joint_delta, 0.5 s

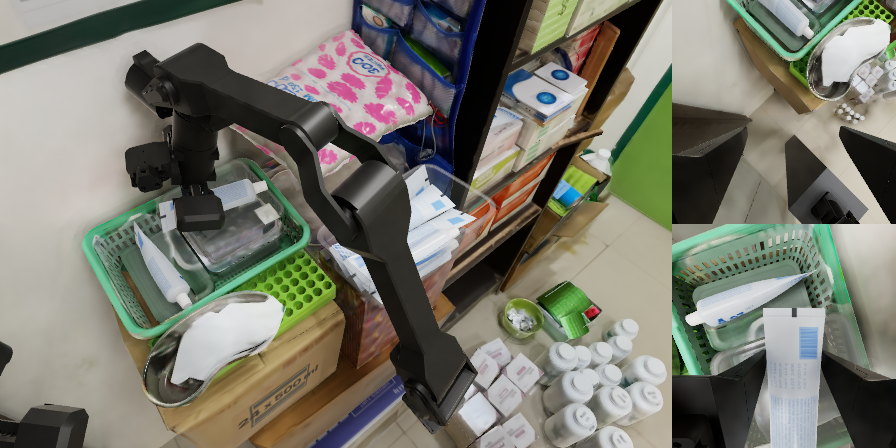R joints 12 118 111 -71 -13 -57, 426 -101 127, 15 26 -95, 94 -34 6, 45. L joints -7 64 70 -76 15 35, 212 160 200, 30 -29 -91, -71 -71 0, 86. Camera -60 -5 657, 48 -38 -79, -62 -78 0

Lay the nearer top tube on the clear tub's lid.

R499497480517500500519 L500500500500500500501
